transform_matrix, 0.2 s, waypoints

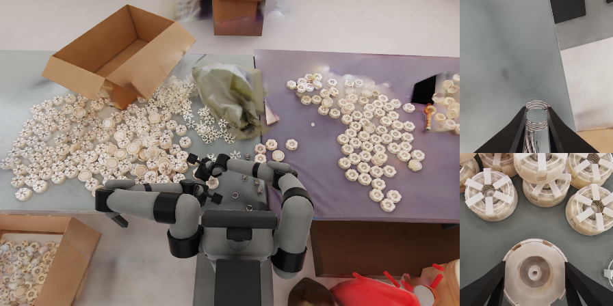R 414 192 57, 20 54 -82, 94 -34 0, 52. L 255 163 58, -3 -9 -100, -97 26 1, 19. Camera -188 19 1233, 52 1 -85, 3 -100 0
right matrix: 0.279 0.939 0.200 0.414 0.772 -0.343 0.536 0.192 0.572 0.005 -0.820 0.057; gripper: 0.052
left matrix: -0.256 -0.966 -0.030 0.255 -0.962 0.258 -0.092 0.163 0.097 0.005 -0.995 0.058; gripper: 0.019

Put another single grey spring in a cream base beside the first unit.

right matrix: 0.275 0.943 0.189 0.408 0.774 -0.334 0.538 0.196 0.570 -0.002 -0.822 0.040; gripper: 0.044
left matrix: -0.257 -0.966 -0.031 0.256 -0.961 0.259 -0.093 0.162 0.098 0.006 -0.995 0.058; gripper: 0.012
